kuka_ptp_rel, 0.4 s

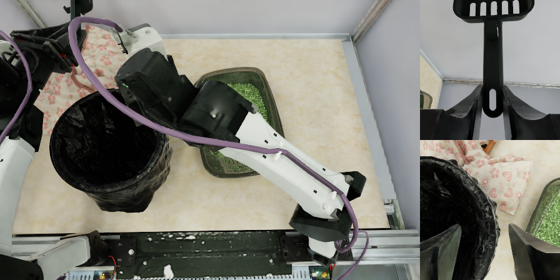R joints 61 118 139 -58 21 20, 311 119 317, 67 46 -58, 51 -86 -10, 56. L joints 9 77 65 11 24 -93, 447 271 370, 97 -26 -2, 3 4 100, 21. Camera 39 3 789, 35 -2 -94, -2 -100 1

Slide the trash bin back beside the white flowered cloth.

R: PTP_REL {A1 -0.17, A2 -1.82, A3 -4.43, A4 2.98, A5 -0.16, A6 -0.13}
R: GRIP(56.2)
L: GRIP(0.0)
